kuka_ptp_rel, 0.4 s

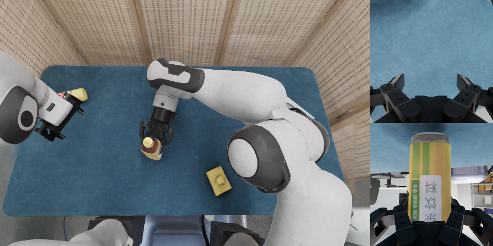R joints 3 50 31 -92 22 83 -6, 339 120 122, -92 19 -34, -20 -98 -1, 55. L joints 1 -27 17 -151 9 125 77, 365 371 247, 0 0 -100, -93 36 0, 85. Camera 175 -10 863, 35 2 -94, 9 -100 1

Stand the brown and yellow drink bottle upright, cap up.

R: PTP_REL {A1 0.41, A2 4.64, A3 -0.82, A4 3.11, A5 0.15, A6 -1.59, A7 -0.05}
R: GRIP(15.0)
L: GRIP(84.6)
